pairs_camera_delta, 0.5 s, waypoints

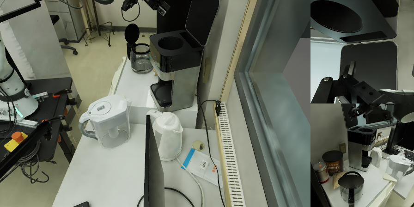R 55 -418 962, 76 61 22, 25 -59 77, 88. Camera 967, 0 -70 -71

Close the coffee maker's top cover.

position x=+44 y=-9 z=+8 rotation rx=+5.1 ry=+4.9 rz=-1.4 grip=-1
